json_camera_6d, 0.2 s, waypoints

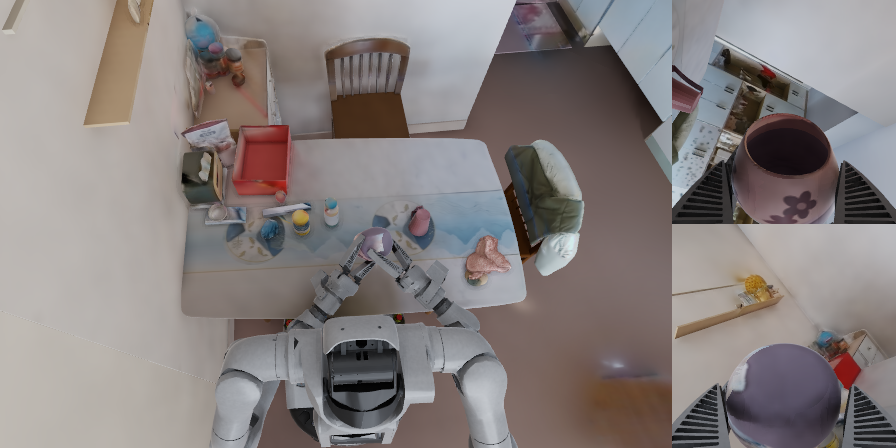R 137 67 1178, -70 -69 20, 50 -27 82, 119. L 105 73 1185, 62 -78 10, -50 -49 -71, 108. Camera 1322, -1 -47 -88
{"right": {"position": [0.137, 0.067, 1.178], "rotation": [0.514, -0.671, -0.535, 0.501, -0.271, 0.822], "gripper": 0.119}, "left": {"position": [0.105, 0.073, 1.185], "rotation": [-0.604, -0.395, 0.693, -0.497, -0.493, -0.714], "gripper": 0.108}}

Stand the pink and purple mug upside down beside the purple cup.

{"right": {"position": [0.136, 0.069, 1.178], "rotation": [0.520, -0.670, -0.530, 0.501, -0.263, 0.825], "gripper": 0.118}, "left": {"position": [0.105, 0.073, 1.185], "rotation": [-0.604, -0.403, 0.688, -0.487, -0.497, -0.718], "gripper": 0.068}}
